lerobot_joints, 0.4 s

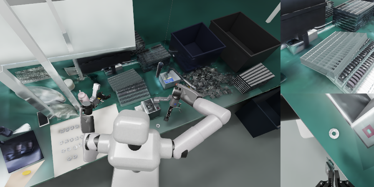R joints 114 52 -134 -101 50 48 66, 306 -222 140, -35 14 -93, 89 -25 -37, 2. L joints 8 18 -19 -117 1 53 -41, 469 304 152, 79 -25 -56, -29 -96 2, 70. Camera -176 -31 1298, 51 3 -86, 8 -100 1
{"right_j1.pos": 114.0, "right_j2.pos": 51.9, "right_j3.pos": -133.9, "right_j4.pos": -101.4, "right_j5.pos": 49.9, "right_j6.pos": 47.6, "right_j7.pos": 66.5, "right_grip.pos": 3, "left_j1.pos": 7.7, "left_j2.pos": 18.0, "left_j3.pos": -19.2, "left_j4.pos": -117.3, "left_j5.pos": 0.8, "left_j6.pos": 53.3, "left_j7.pos": -41.4, "left_grip.pos": 100}

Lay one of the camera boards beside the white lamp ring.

{"right_j1.pos": 102.0, "right_j2.pos": 54.0, "right_j3.pos": -131.8, "right_j4.pos": -85.9, "right_j5.pos": 53.4, "right_j6.pos": 46.7, "right_j7.pos": 68.5, "right_grip.pos": 0, "left_j1.pos": 7.7, "left_j2.pos": 18.0, "left_j3.pos": -19.2, "left_j4.pos": -117.3, "left_j5.pos": 0.8, "left_j6.pos": 53.3, "left_j7.pos": -41.4, "left_grip.pos": 100}
